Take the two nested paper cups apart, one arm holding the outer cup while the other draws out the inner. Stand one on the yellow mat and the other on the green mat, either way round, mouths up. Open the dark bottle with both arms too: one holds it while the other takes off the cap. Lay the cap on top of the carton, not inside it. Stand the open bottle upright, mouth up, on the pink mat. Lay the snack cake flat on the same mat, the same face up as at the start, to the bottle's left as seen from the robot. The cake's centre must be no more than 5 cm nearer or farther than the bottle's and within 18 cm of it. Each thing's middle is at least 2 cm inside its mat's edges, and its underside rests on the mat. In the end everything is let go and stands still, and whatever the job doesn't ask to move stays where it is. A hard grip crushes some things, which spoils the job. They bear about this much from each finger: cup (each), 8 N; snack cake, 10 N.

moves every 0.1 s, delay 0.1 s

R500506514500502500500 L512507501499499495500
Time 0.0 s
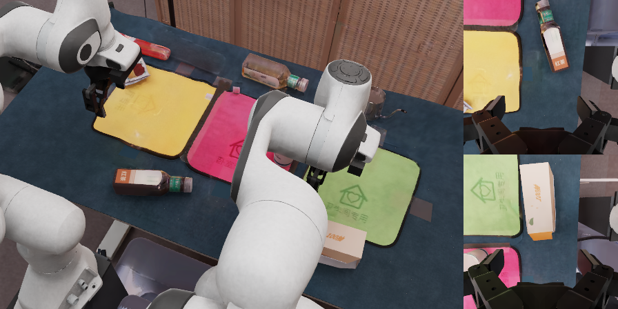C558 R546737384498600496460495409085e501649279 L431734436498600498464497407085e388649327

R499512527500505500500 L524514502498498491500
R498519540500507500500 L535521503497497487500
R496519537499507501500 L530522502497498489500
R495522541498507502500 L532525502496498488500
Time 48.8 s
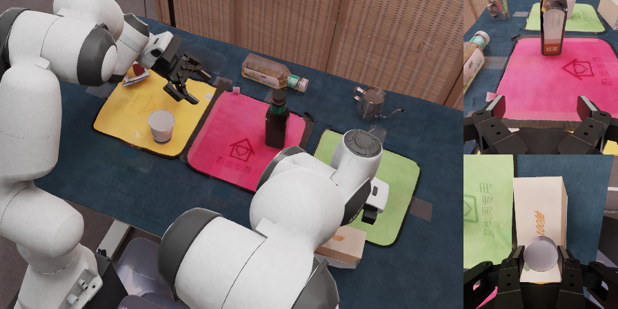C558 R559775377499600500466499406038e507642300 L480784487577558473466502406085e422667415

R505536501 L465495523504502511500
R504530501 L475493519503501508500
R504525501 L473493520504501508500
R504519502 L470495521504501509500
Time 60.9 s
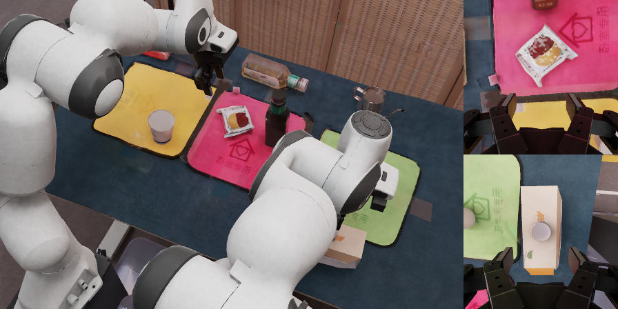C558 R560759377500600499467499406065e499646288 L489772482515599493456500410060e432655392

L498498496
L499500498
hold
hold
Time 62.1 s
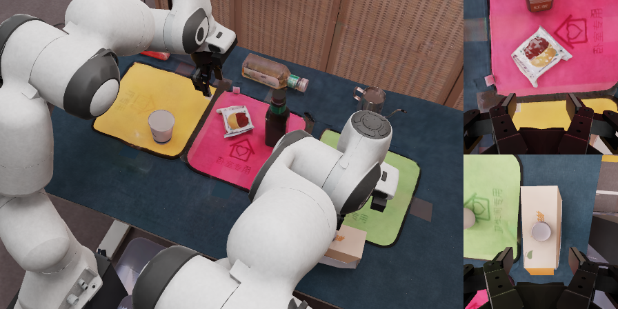C558 R560759377500600499467499406065e499646288 L488772480516598492456500410060e431654391

L501501502
L501501502
L501501502
L501501502
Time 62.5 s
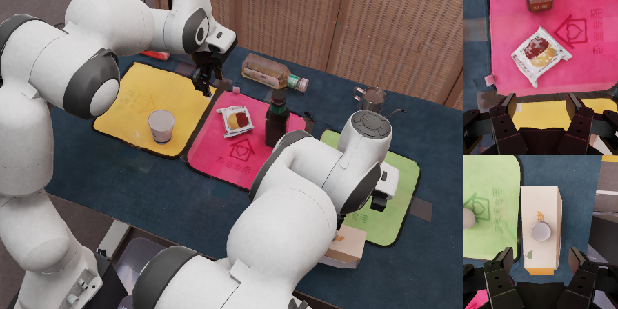C558 R560759377500600499467499406065e499646288 L488772480516598492456500410060e431654391

L501501502
L501501502
L501501502
L501501502
done
